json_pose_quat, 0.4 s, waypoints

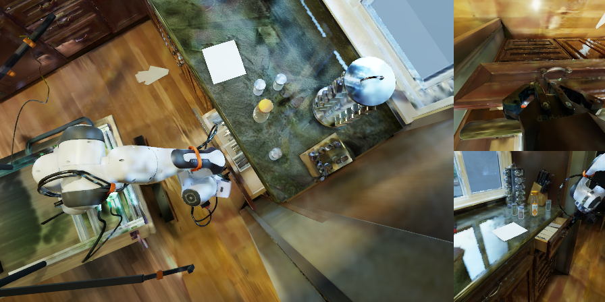R 507 -169 -88, 42 14 -90, -16 98 8, 20. Camera 498 -214 1247, 4 10 -99, 93 -37 0
{"arm": {"position": [0.507, -0.169, -0.088], "rotation": [0.219, -0.072, 0.971, 0.056], "gripper": 0.020}}

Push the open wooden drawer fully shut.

{"arm": {"position": [0.571, -0.164, -0.087], "rotation": [0.303, -0.070, 0.948, 0.069]}}
